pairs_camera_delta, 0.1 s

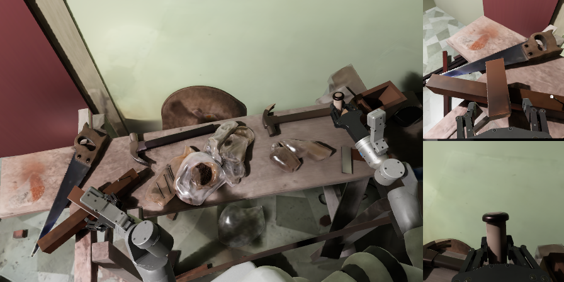R 404 -116 1011, -40 -81 43, 91 -42 6, 26. L -314 188 876, -72 -14 68, 52 -75 40, 71. Camera 989, 0 -47 -88

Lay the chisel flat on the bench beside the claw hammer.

R: position x=-9 y=+7 z=+9 rotation rx=-5.3 ry=+2.8 rz=-7.8 grip=-26 | L: position x=+0 y=+0 z=+0 grip=+1
